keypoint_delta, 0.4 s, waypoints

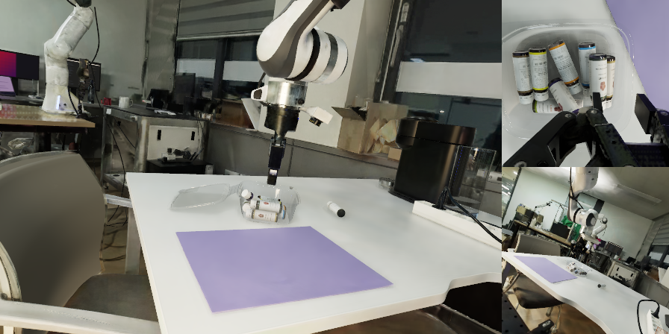R 73 163 733, -1 100 2, -10 2 -99, 39. Camera 275, 3 19 98, 99 -13 0

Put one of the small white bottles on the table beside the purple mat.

R496509517499502497507500497
